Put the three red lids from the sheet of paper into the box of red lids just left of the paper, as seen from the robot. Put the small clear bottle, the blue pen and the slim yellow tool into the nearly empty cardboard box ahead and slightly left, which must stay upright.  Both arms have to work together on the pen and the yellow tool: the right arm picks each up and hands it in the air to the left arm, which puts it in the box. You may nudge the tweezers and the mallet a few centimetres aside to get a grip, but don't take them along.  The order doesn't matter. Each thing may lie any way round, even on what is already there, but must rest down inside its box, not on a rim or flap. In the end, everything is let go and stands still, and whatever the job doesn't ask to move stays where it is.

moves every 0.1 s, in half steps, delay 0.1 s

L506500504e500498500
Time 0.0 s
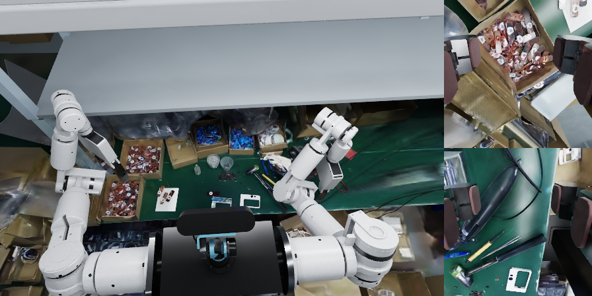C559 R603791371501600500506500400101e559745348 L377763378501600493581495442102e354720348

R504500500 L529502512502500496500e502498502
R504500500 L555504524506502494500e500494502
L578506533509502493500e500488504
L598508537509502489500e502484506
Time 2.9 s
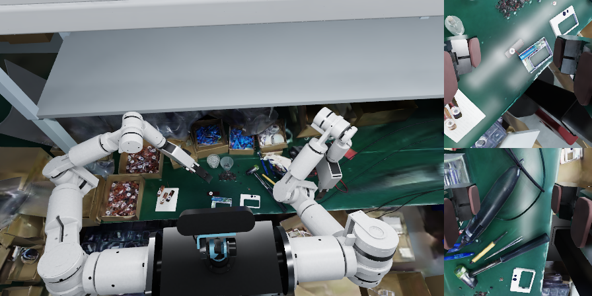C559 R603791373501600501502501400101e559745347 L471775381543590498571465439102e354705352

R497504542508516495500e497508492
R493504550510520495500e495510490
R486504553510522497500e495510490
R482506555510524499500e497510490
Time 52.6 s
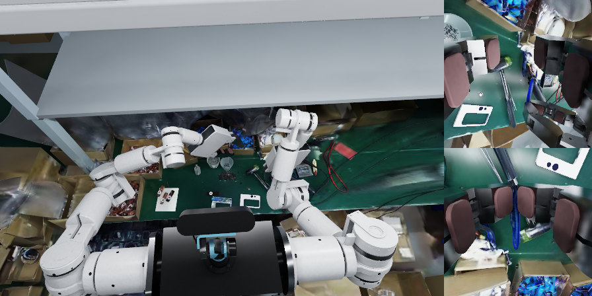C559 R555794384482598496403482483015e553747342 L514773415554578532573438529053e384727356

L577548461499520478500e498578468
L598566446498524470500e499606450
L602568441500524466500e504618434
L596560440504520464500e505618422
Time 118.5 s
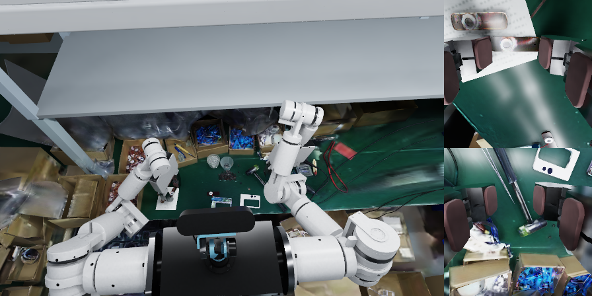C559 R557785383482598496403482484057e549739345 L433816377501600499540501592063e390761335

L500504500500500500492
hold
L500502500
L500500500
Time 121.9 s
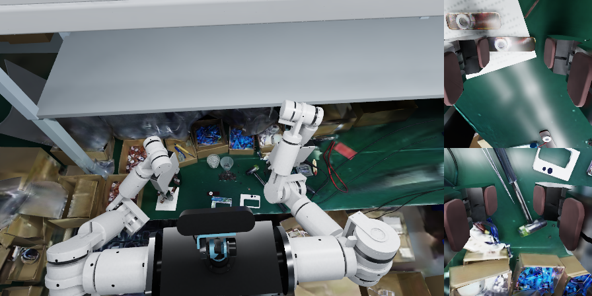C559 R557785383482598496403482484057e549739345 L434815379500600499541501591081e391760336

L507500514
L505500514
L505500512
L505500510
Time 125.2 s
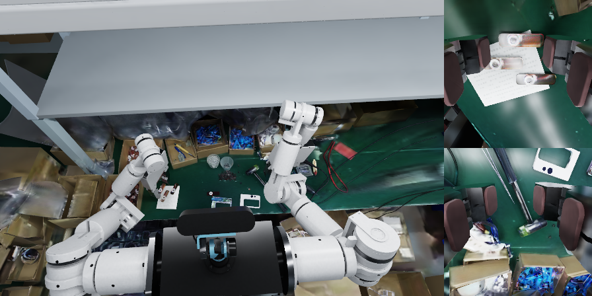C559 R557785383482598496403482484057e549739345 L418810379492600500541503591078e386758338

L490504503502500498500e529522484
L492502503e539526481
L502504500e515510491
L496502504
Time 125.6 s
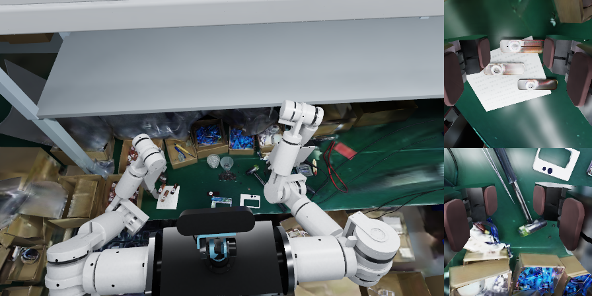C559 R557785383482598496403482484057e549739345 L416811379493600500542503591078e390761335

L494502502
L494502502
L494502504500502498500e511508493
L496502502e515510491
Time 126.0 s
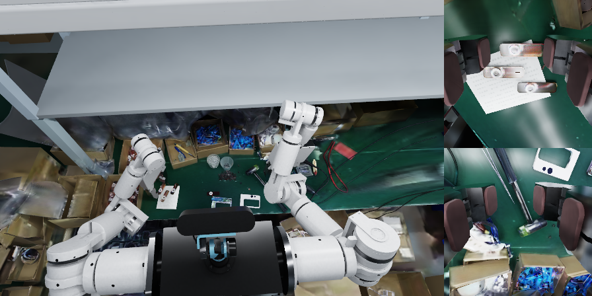C559 R557785383482598496403482484057e549739345 L414811381493600501542502591078e389761335

L500504500
L498504502
L498504500
L498504500
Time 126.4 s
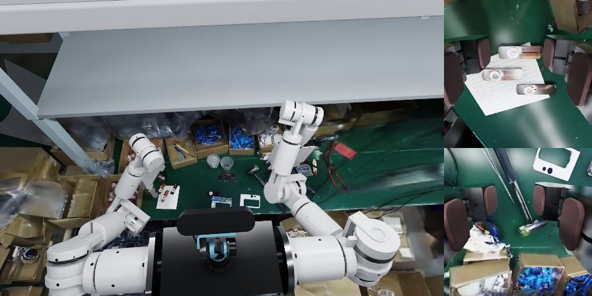C559 R557785383482598496403482484057e549739345 L414812381494600501542502591078e390762334

L498504502502500500500
L498504502e513508491
L500504500
L500504500
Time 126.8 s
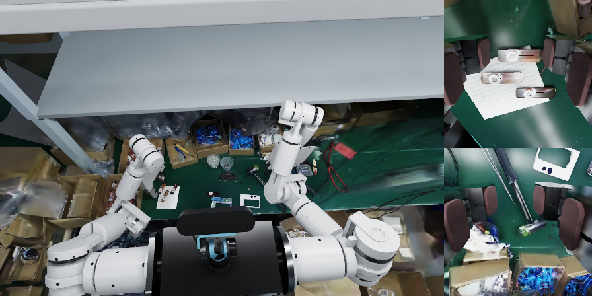C559 R557785383482598496403482484057e549739345 L413813381494600502542501591078e391763333

L498504502
L498504502
hold
hold
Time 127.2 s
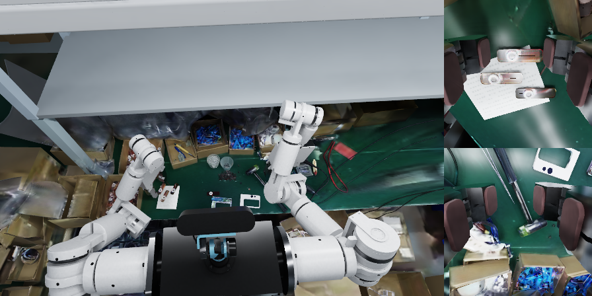C559 R557785383482598496403482484057e549739345 L413813381494600502542501591078e391763333

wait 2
L498504506
L495508512500498500500
L497506508
L500500500500500500500
L500500500
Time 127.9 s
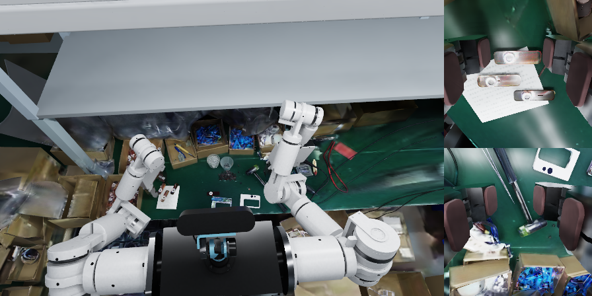C559 R557785383482598496403482484057e549739345 L414815382494600501543501590078e390764332

hold
L500500500500498500505
hold
hold
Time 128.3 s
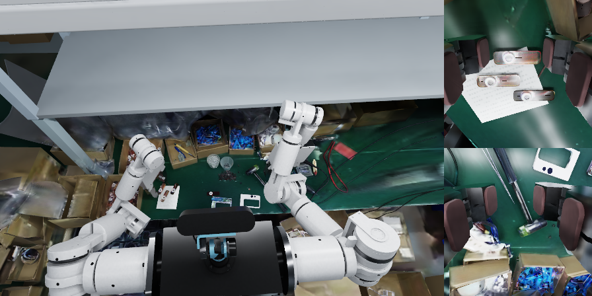C559 R557785383482598496403482484057e549739345 L414815382495600501543501590081e390764332

hold
hold
L498498502503498510500
L498496502509494519500
L500504500507496513500
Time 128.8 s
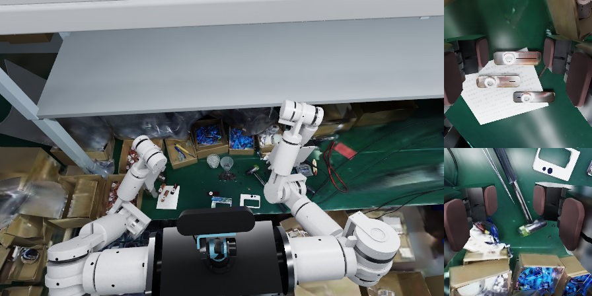C559 R557785383482598496403482484057e549739345 L413815382490599503542502591082e391764332

L500510500
L498510500502500502495
L498508500502500502495
L498506498500498500490
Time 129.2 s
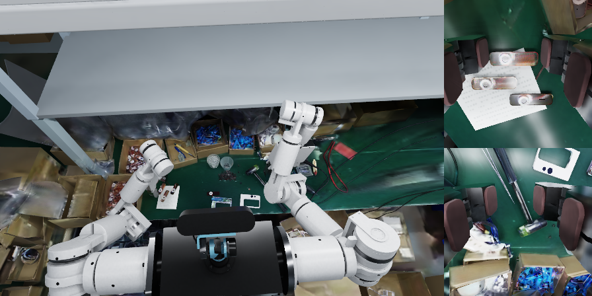C559 R557785383482598496403482484057e549739345 L414815383486599506542500591078e392764332

L494508496500496500494
L496504496500496500495
L500502496500498500492
L498504496500498500496
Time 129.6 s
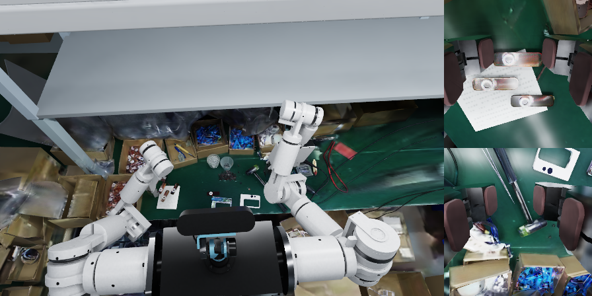C559 R557785383482598496403482484057e549739345 L414816383486599507541500591064e392765331

L500504498500500500493
L498504500
hold
L500498500
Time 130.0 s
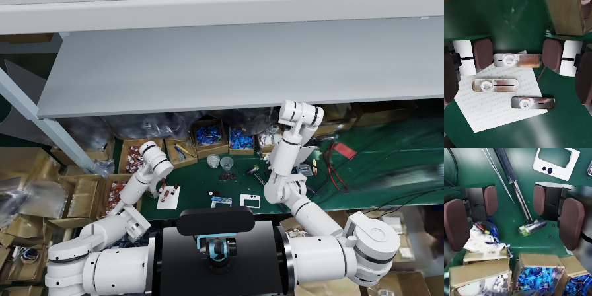C559 R557785383482598496403482484057e549739345 L414816383486599507541500591056e392765331

L500496498
L498494500500498502500
L500492500498498504500
L502484498498500506500
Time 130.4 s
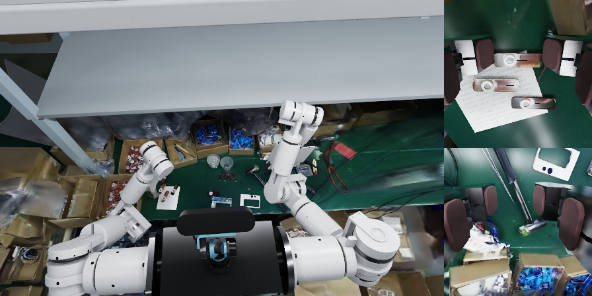C559 R557785383482598496403482484057e549739345 L413816382485599505540501591057e393765331

L504476498499500510500
L504478500499500508500
L504490500
hold
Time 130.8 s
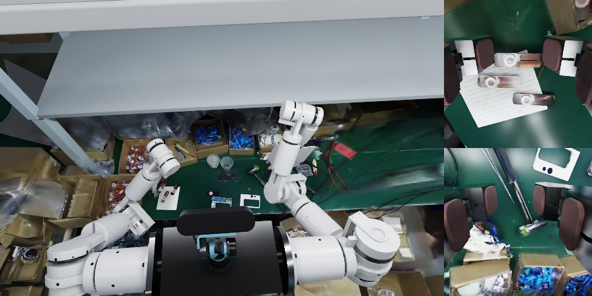C559 R557785383482598496403482484057e549739345 L414812382479598504540504592056e397762334

hold
hold
L502496502500506500500e496496504
L505484508496522500500e489484517
L509470513492542501500e480466533
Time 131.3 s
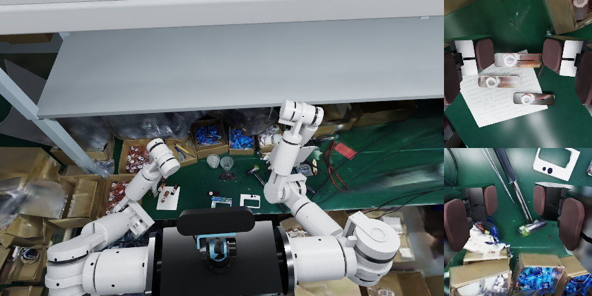C559 R557785383482598496403482484057e549739345 L414811382480598505544505590056e396761336

L509460513490556503500e473452542
L505454510486564505500e469442546
L500452506486564507500e469436546
L496454502486556507500e471440540
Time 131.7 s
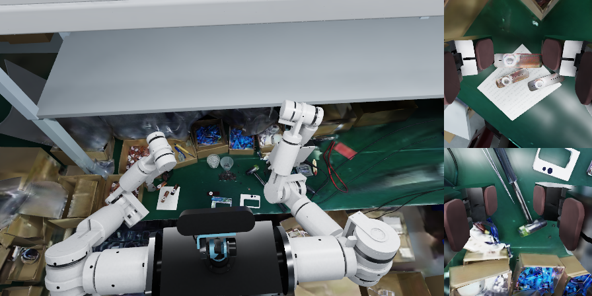C559 R557785383482598496403482484057e549739345 L416803383479598504578515561056e391751344

L492464497488542505500e478450531
L492476497494526504500e485470517
L496490502498510502500e494488506
hold
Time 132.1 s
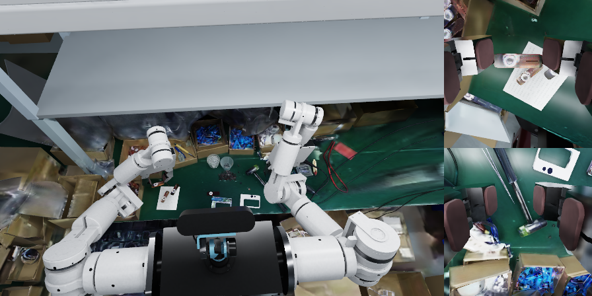C559 R557785383482598496403482484057e549739345 L415797383476597502591521537056e386742349

hold
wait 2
L484498501500498502500e482492503
L440496500500494506500e437472506
L390490495497486512500e389444507
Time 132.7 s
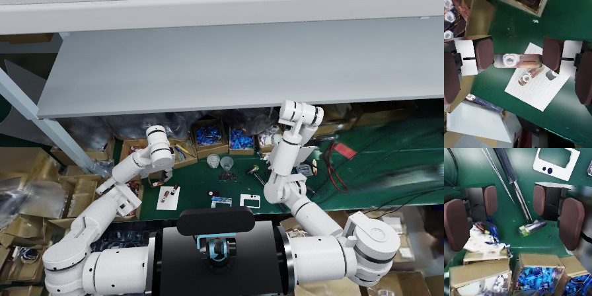C559 R557785383482598496403482484057e549739345 L412797383476597502590522537056e382739350

L355482480495480514500e362420499
L348474464495476514500e359412487
L371474457495476512500e385420478
L418482469495484508500e429446481
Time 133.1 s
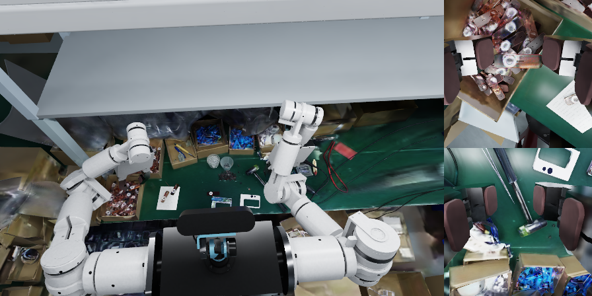C559 R557785383482598496403482484057e549739345 L381792375467594492580533550056e356725348

L467492488498492504500e472478492
L492498499
hold
hold
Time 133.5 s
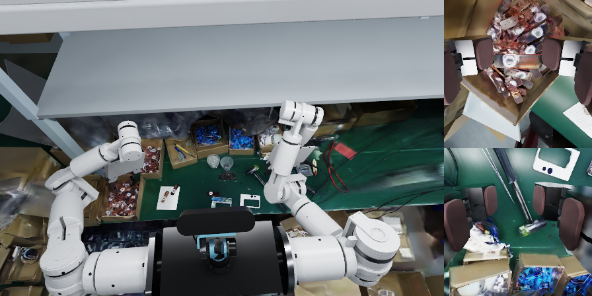C559 R557785383482598496403482484057e549739345 L376791374465593490578535553056e349720347

hold
L498512500
L496524500
L494526500e507546488
L492526499e511552487
L500532496
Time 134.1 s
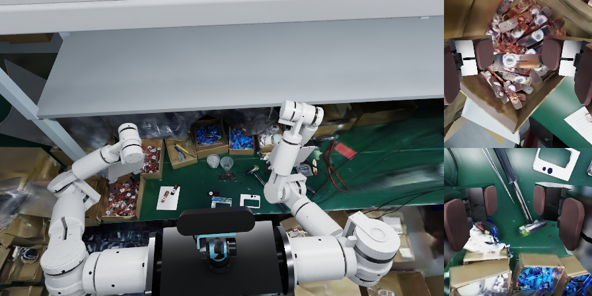C559 R557785383482598496403482484057e549739345 L375795374465593490577535553056e350724345

L496530498
L494526498
L494524498e507536486
L496518500500500500516e513540489
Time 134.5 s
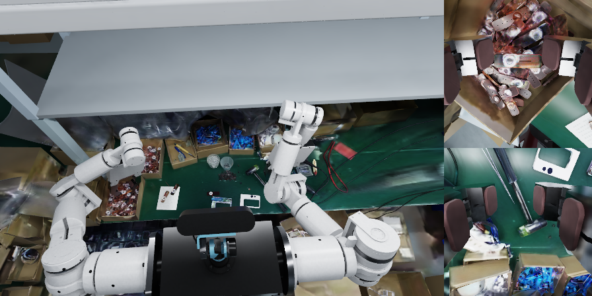C559 R557785383482598496403482484057e549739345 L374801374465593490577534553056e349729343

L502516498500500498516
L500504498500500498508
L498496498
L502486500e516510505
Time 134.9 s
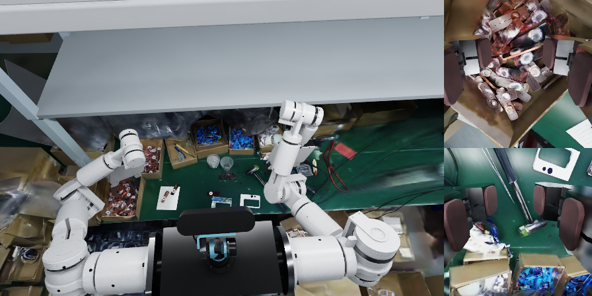C559 R557785383482598496403482484057e549739345 L374803374466594491578534553074e351734342

L506476500500500500495e521506509
L512474501
L508476503
L508474503500500500476
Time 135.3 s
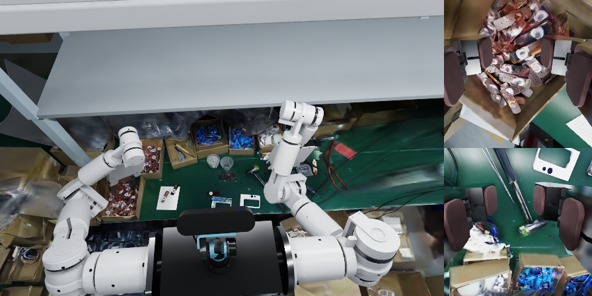C559 R557785383482598496403482484057e549739345 L375799373466593490578534553070e353734343

L508474501500500500476
L506474502
L506472502
L506480500e495472510
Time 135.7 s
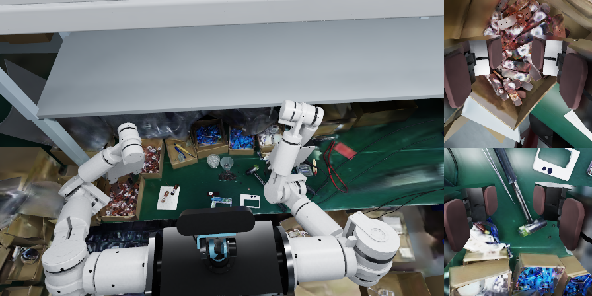C559 R557785383482598496403482484057e549739345 L376793373466593490578534553047e355731345

L502494500e490478505
L496498502
hold
hold
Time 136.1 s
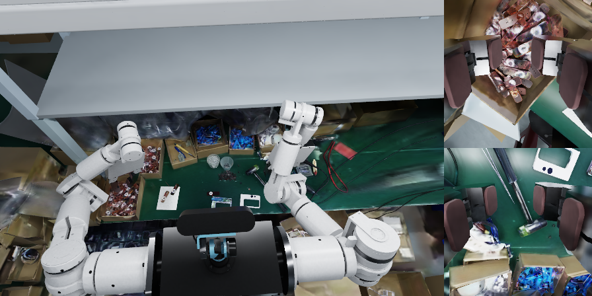C559 R557785383482598496403482484057e549739345 L377791373466594490578534553047e355728347

hold
L516502505498508498500e508496507
L553510514492524493500e523486518
L593516520489542491500e540474529
L613518523487552489500e552466535
L615516522487552489500e554462534
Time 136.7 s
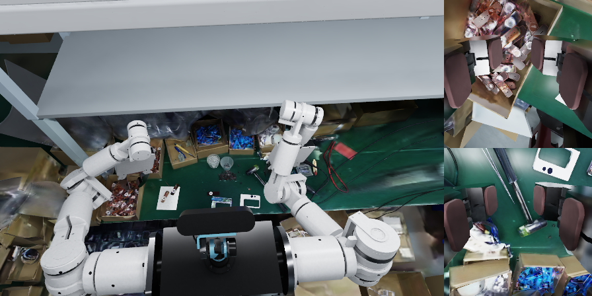C559 R557785383482598496403482484057e549739345 L391794377469595492590532531047e360725350

L595514518489544491500e548466527
L557508512494528496500e531478516
L522502503498510498500e512490507
hold
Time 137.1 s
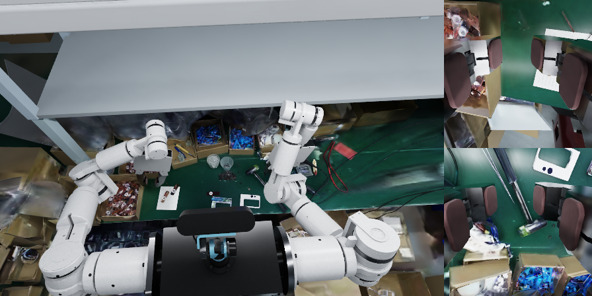C559 R557785383482598496403482484057e549739345 L408797380473596493596528503047e369719355

hold
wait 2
L512510505500504496500e502508498
L545532515501520486500e501528492
L581554523504536476500e499550484
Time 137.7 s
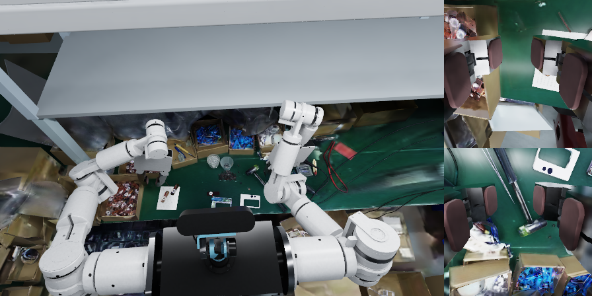C559 R557785383482598496403482484057e549739345 L411798381475597494597525498047e369720355

L602564529506544470500e495564478
L606558529508546468500e496566474
L589544524510538475500e494558474
L553526514507522484500e497536482
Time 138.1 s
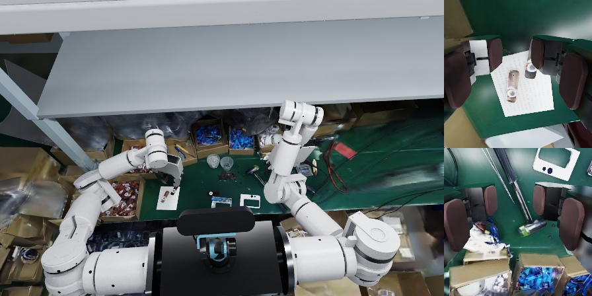C559 R557785383482598496403482484057e549739345 L432810388496600505594505467047e368732351

L520510503500508494500e499514492
L504502500
L500500500
hold
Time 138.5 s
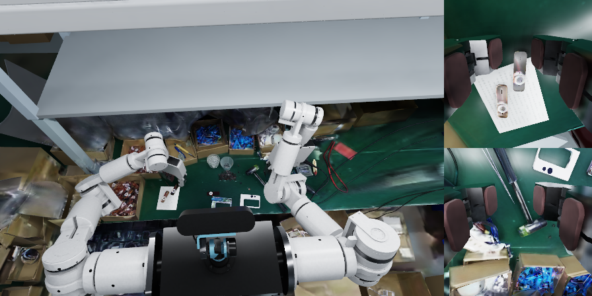C559 R557785383482598496403482484057e549739345 L436813389501600506592501461047e368736349

hold
L504502502502490500500e516522495
L504506506504464500500e553564479
L500512496500444498500e580592465
L501514484496452498500e568574466
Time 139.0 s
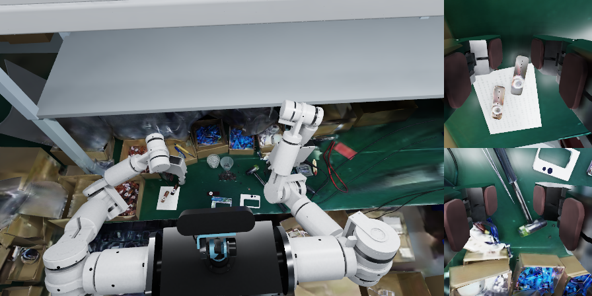C559 R557785383482598496403482484057e549739345 L436813391499600509598503479047e374743347

L505510486496480498500e531532484
L504502494
hold
hold
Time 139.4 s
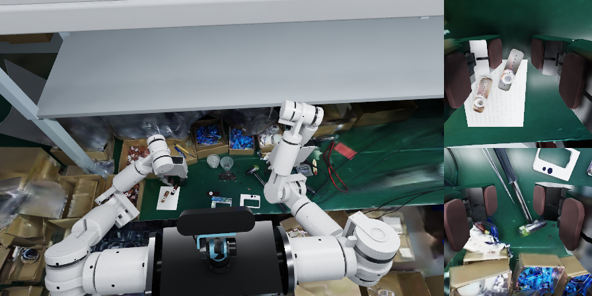C559 R557785383482598496403482484057e549739345 L437815388500600507600501494047e381751343

hold
L500502502
L500504502
L500504502
L498506502
L498506502e513512493
L500504502e517514491
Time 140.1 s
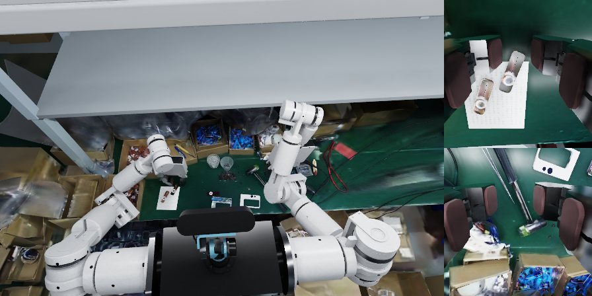C559 R557785383482598496403482484057e549739345 L436815389499600507600501494047e381751342

L504504498
L500504500
L500504500
L500504500
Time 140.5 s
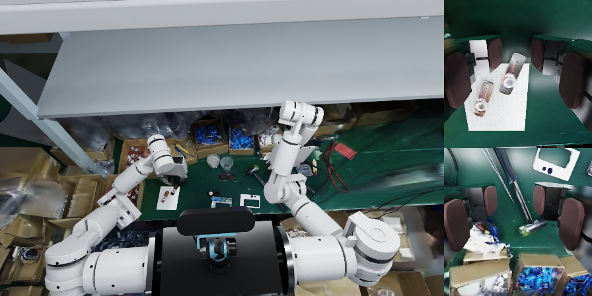C559 R557785383482598496403482484057e549739345 L436816389499600507600501494047e383753341

L498506500
L498504500e508508495
Le510508495
hold
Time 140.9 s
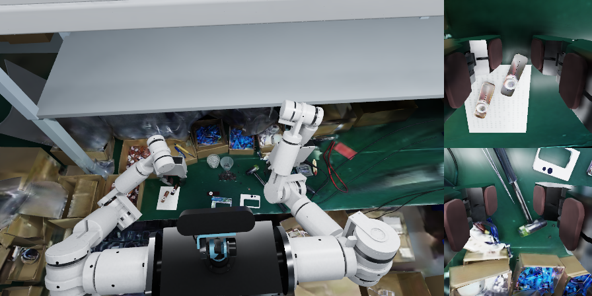C559 R557785383482598496403482484057e549739345 L436817390499600507600501494047e383754341

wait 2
L496500498
L492500493
L492502495500500500492
L490502499500500500491
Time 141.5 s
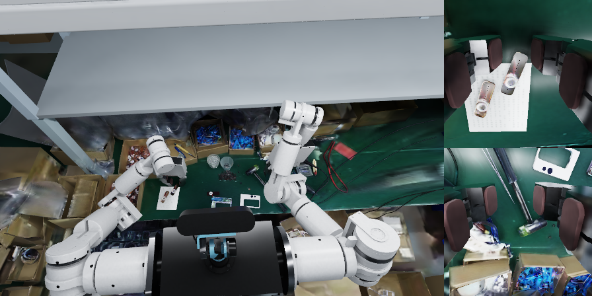C559 R557785383482598496403482484057e549739345 L435817389499600507600501494043e383755340

L492500499
L496502500500500500495
L498504500500500500494e509510493
L498502500500500500493e511510493
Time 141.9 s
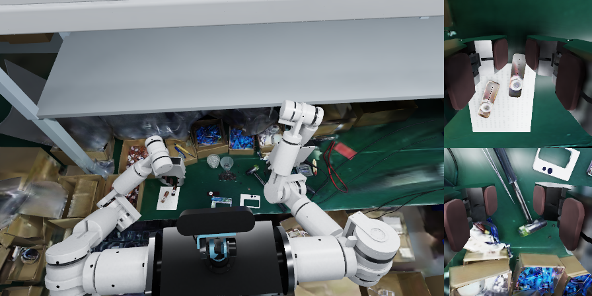C559 R557785383482598496403482484057e549739345 L433817389499600507600501494032e382755340

L502502498500500500494
hold
hold
L500498500
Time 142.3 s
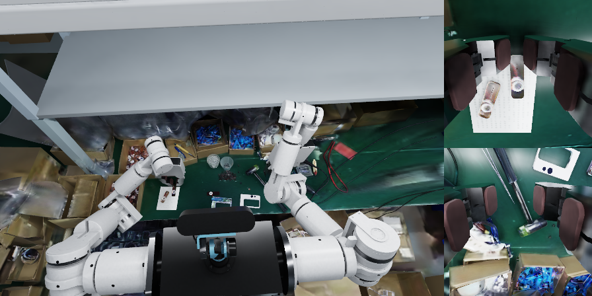C559 R557785383482598496403482484057e549739345 L433817389499600507600501494026e384756339

L500494500
L500484500
L500474502
L502478502
L502490502
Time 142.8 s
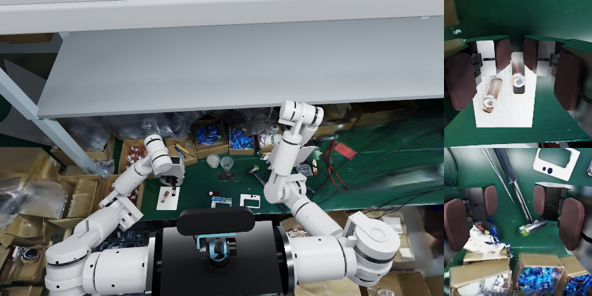C559 R557785383482598496403482484057e549739345 L433814388499600507600502494026e385755340

Le508506497
Le508506497
hold
hold
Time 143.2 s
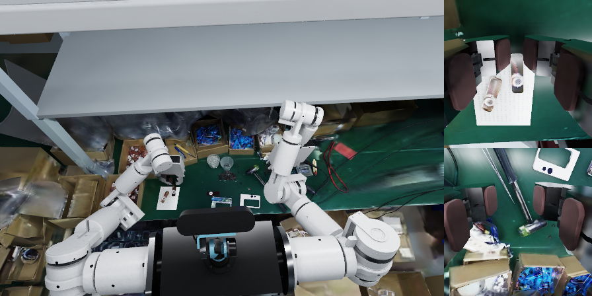C559 R557785383482598496403482484057e549739345 L433813389499600507600501494026e385754341

hold
L482492497498500504500e491488509
L436468492495498518500e470452534
L383438486492494534500e450410555
L349414486491492540500e440388558
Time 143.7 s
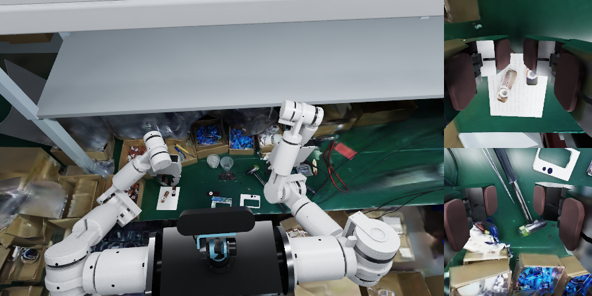C559 R557785383482598496403482484057e549739345 L424809386490599503599510495026e382748344

L352408488494490538500e445392544
L400432493496490526500e466424528
L462472499499496510500e487468509
L494494504
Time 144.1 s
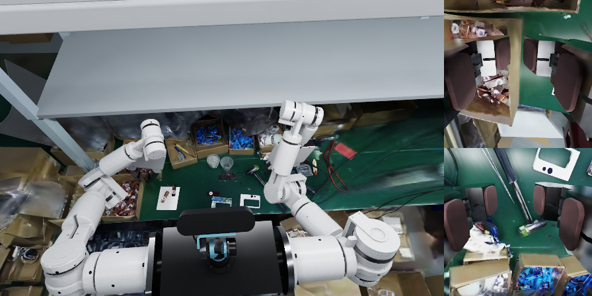C559 R557785383482598496403482484057e549739345 L399793384468595498595532500026e372730353

hold
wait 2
L470498494500496504500e478490499
L405498476501486516500e435472490
L359498457500478526500e407458482
